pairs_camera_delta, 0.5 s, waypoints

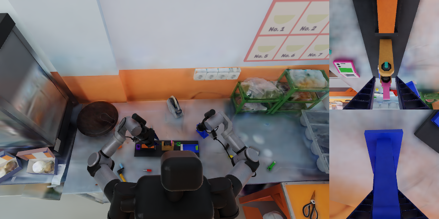R 261 128 1369, -10 28 96, -83 51 -23, 30. L -47 219 1255, 46 47 75, 1 -85 53, 34. Camera 1320, 1 -53 -85

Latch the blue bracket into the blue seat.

R: position x=-73 y=+69 z=-48 rotation rx=-3.6 ry=-18.3 rz=-31.1 grip=-30 | L: position x=-1 y=+1 z=+0 rotation rx=-0.1 ry=+0.1 rz=+0.1 grip=-1
